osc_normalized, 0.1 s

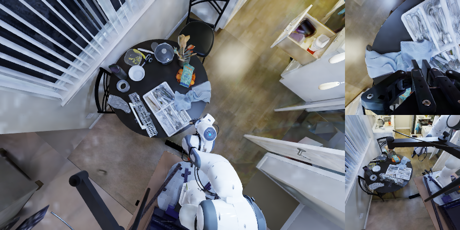R 485 212 378, 19 15 -97, -48 87 4, 13. Camera 390 368 1441, 5 2 -100, 44 -90 0

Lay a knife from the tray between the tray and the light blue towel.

[-0.022, 0.042, -0.171, 0.004, 0.024, 0.088, 0.70]
